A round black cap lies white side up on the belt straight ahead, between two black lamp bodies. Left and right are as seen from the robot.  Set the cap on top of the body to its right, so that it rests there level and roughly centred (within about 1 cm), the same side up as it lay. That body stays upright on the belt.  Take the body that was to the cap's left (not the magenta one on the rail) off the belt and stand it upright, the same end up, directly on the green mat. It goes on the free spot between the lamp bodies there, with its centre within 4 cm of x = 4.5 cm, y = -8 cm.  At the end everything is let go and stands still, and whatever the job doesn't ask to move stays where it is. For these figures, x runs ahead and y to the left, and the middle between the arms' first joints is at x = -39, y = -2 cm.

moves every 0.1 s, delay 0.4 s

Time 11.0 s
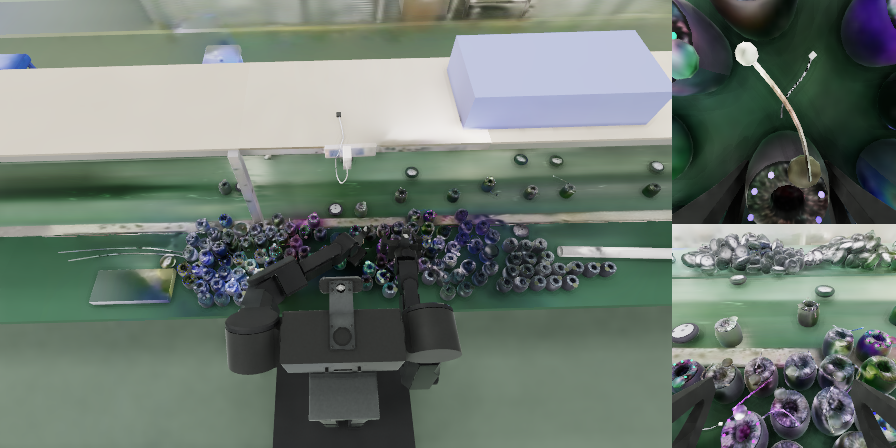C560 R553803416497532595600503502099e567805296 L514832406518596519573499432059e436780361

hold
L499488497
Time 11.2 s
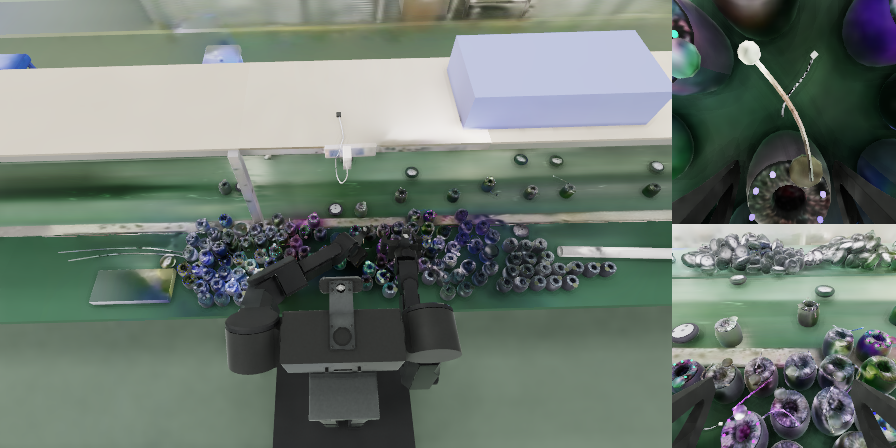C560 R553803416497532595600503502099e567805296 L514832406518596519573499432067e436780361

L496475495
L494463495
L492458497502501497500
L492460498502501497500e481480513
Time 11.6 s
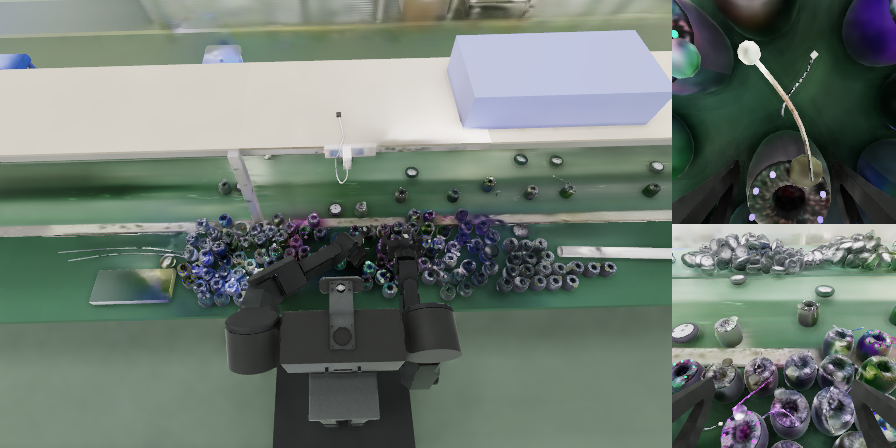C560 R553803416497532595600503502099e567805296 L513831405517597517574499432067e435780361

R491502506498499499500 L483469499504495497500e475481509
R483504512495497499500 L472475504508491499500
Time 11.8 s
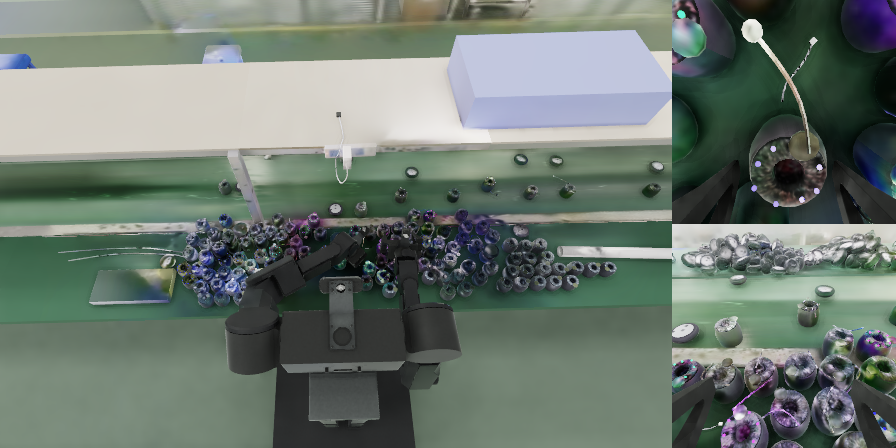C560 R553803416497532595600503502099e567805296 L511826403516597517573499432067e433779361

R480501513496497500500 L477486498506493497500
R475504515495496499500 L479493496504493497500
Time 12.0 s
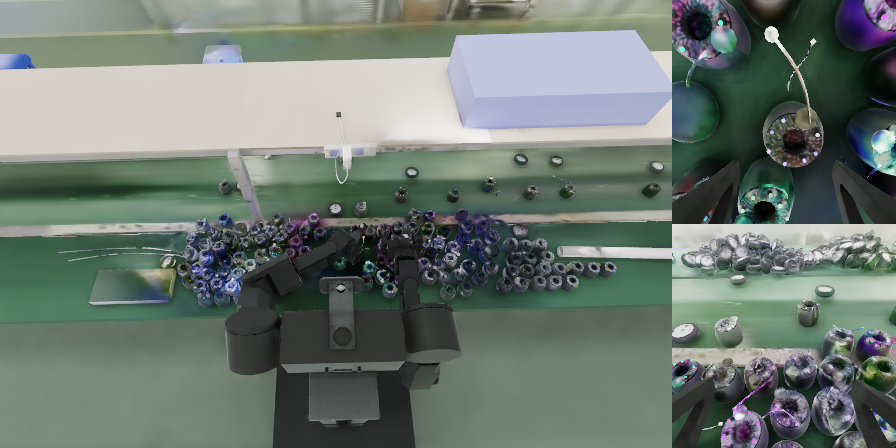C560 R553803416497532595600503502099e567805296 L509819403519597516575496433067e429776363

R470509517492495498500 L477497496504490496500e477495493
R466507521492495499500 L474498497504490496500e475492494
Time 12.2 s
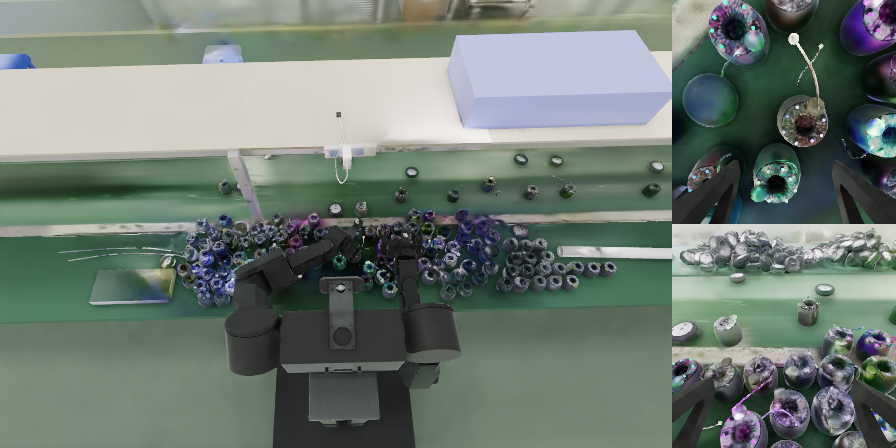C560 R553803417497534594600502503099e567805297 L505814405517596521578500437067e425773364

R466506522493495499495 L470501497503492499500
R466509521492495499495 L475496502505491497500
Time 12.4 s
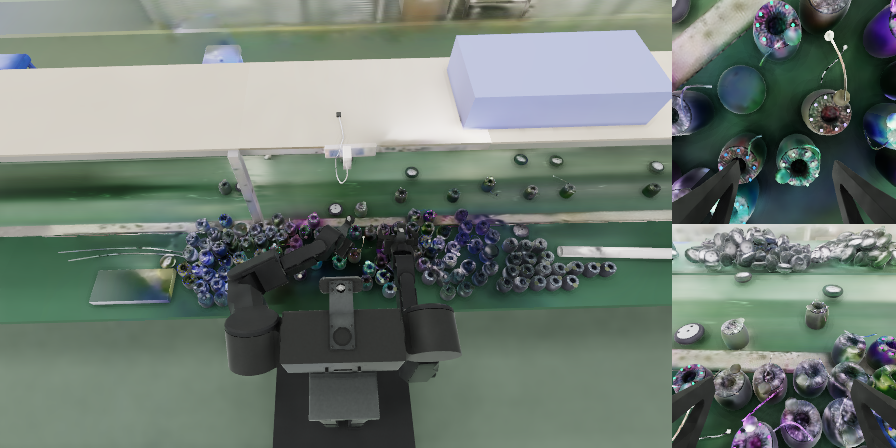C560 R548803420495538592600501505099e566805303 L498811406517595527582502443067e420772362

R467510521491495498500e495495534 L476496501505490496500
R465508521492494498500e496493536 L473501497503490497500e480500486
